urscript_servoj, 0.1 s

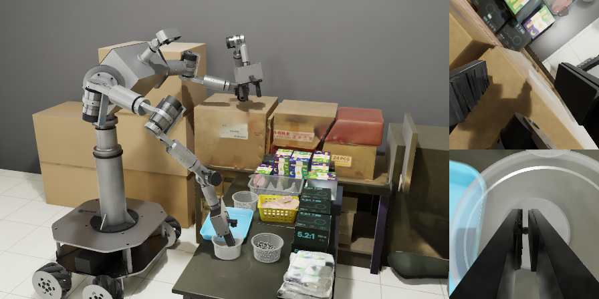R joints 34 50 -41 -60 85 25 41, 531 -329 37, 33 12 -94, 34 -94 0, 6. L joints -31 42 -71 -114 -82 147 -33, 379 441 432, 21 -3 -98, -61 -79 -11, 72. Camera 997 -1675 938, -32 88 -34, 94 34 0
servoj([0.5959, 0.8739, -0.7197, -1.0429, 1.4841, 0.4408, 0.7216]) # right
rq_move(233) # right
servoj([-0.5471, 0.7288, -1.2397, -1.9817, -1.4361, 2.5619, -0.5812]) # left
rq_move(1) # left

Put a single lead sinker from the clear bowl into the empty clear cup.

servoj([0.5856, 0.8748, -0.7122, -1.0306, 1.5099, 0.4414, 0.6906]) # right
rq_move(163) # right
